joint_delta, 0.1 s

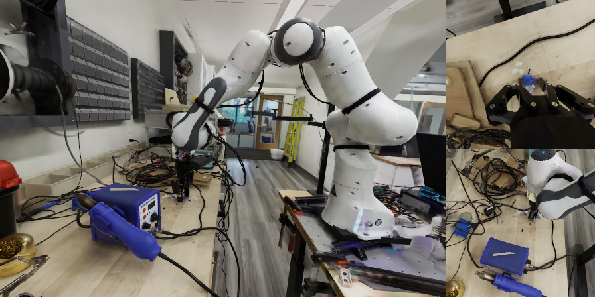R joints 8 35 -20 -114 22 146 -11, 585 -123 15, -2 1 -100, 27 96 0, 51. Camera 417 566 361, 2 -98 -19, -100 -3 5

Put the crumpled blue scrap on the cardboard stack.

R484519513517513511482499
